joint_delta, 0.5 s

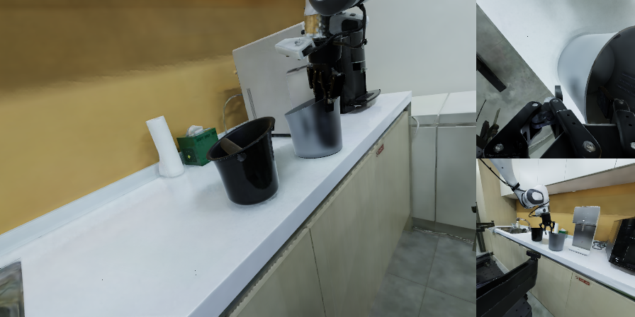R joints -32 -9 17 -143 -2 148 112, 495 -138 532, 18 -13 -97, 79 -57 23, 46. Camera 190 458 656, 72 -61 -31, -69 -68 -25

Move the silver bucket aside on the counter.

R499509500508498500502501
